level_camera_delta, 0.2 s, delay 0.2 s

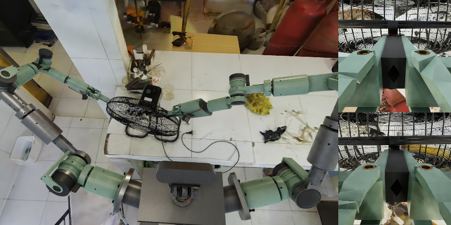R 11 811 431, -70 68 20, -68 -73 9, 0. L -332 871 548, 86 41 -30, -34 91 26, 0. Camera 1235, 0 88 48, 100 0 0

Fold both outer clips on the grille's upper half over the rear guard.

R515488501500500500500 L486492510500500500500
